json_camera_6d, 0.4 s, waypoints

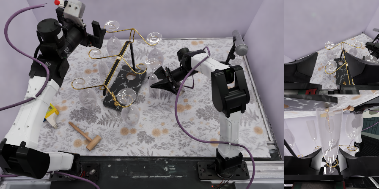R 46 -53 943, -85 44 28, 20 77 -60, 45. L -175 -241 750, 41 -76 49, 91 39 -16, 92. Camera 940, -2 -52 -85
{"right": {"position": [0.046, -0.053, 0.943], "rotation": [0.480, 0.457, 0.749, 0.202, 0.774, -0.601], "gripper": 0.045}, "left": {"position": [-0.175, -0.241, 0.750], "rotation": [0.070, -0.515, -0.854, 0.908, 0.388, -0.160], "gripper": 0.092}}

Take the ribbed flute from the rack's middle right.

{"right": {"position": [0.052, -0.059, 0.930], "rotation": [0.443, 0.438, 0.782, 0.204, 0.800, -0.564], "gripper": 0.039}, "left": {"position": [-0.175, -0.241, 0.749], "rotation": [0.070, -0.514, -0.855, 0.908, 0.388, -0.159], "gripper": 0.092}}
